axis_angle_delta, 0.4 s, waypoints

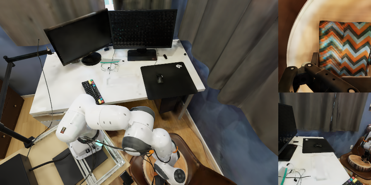R 240 -476 -201, -3 12 -99, 58 81 8, 88. Camera 26 -446 1039, 37 44 -81, 77 -64 0

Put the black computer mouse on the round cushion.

position: 0.8 0.1 7.4; rotation: -0.03 0.03 1.00 1.3
